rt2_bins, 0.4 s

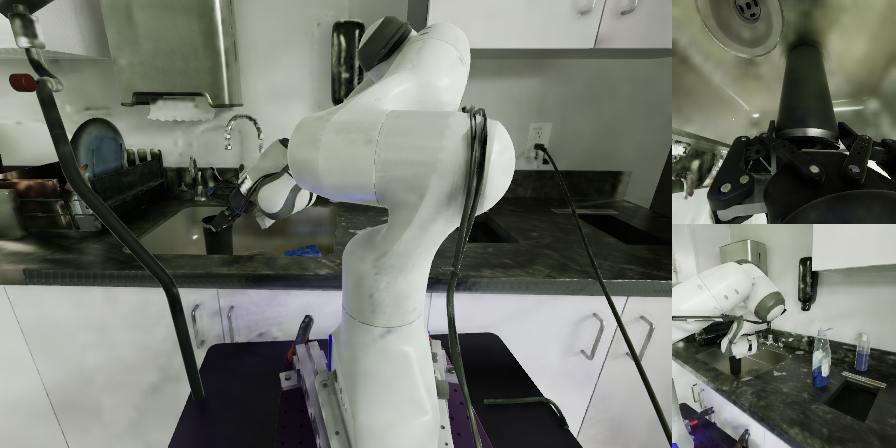R 553 371 -11, 23 66 -72, -95 32 -1, 87. Camera -390 86 359, 93 -6 -36, -6 -100 0

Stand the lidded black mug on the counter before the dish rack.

0 128 129 128 128 128 128 0
